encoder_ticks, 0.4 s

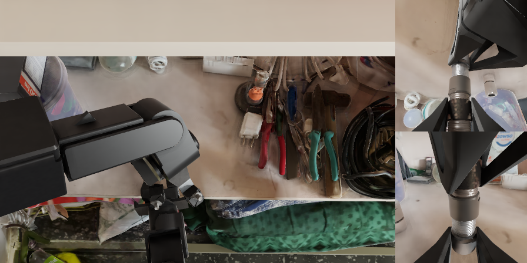R joints -8 2 30 -69 -11 -17 -15, 495 -54 41, 98 17 -1, 17 -98 -1, 25. L joints 74 11 -103 48 28 -69 -60, 497 -56 106, 36 29 -89, -64 77 -1, 25. Camera 241 -154 728, 44 2 -90, 1 -100 -2
1955,2068,2390,1268,1925,1851,1873,25,2886,2168,879,2599,2368,1268,1366,25

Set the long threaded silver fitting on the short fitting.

1955,2068,2390,1270,1925,1851,1873,0,2884,2170,878,2596,2364,1268,1368,40
